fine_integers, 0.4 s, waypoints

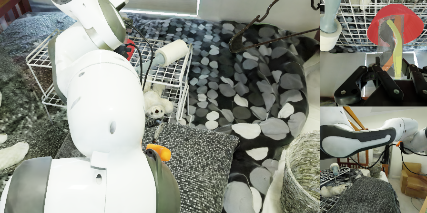R 463 745 445, 53 51 -68, -69 72 1, 45. Camera 150 -3 900, 37 59 -71, 84 -54 -1
46320,74491,44521,-8760,21831,3892,4496

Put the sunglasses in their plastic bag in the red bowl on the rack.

46295,75197,44125,-8940,21845,3945,473
